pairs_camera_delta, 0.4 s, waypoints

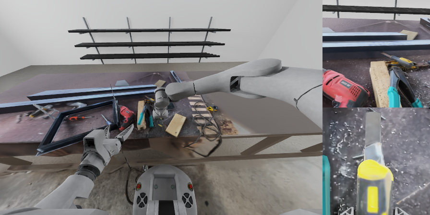R -12 92 742, -4 43 90, 99 -7 8, 37. L -224 105 501, 1 -39 92, 100 -3 -3, 119. Base. Camera 653, 0 -71 -70

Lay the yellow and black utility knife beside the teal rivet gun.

R: position x=+0 y=+26 z=+22 grip=-5 | L: position x=+0 y=+0 z=+0 | base forward=+0 left=+0 turn_left=+0.0
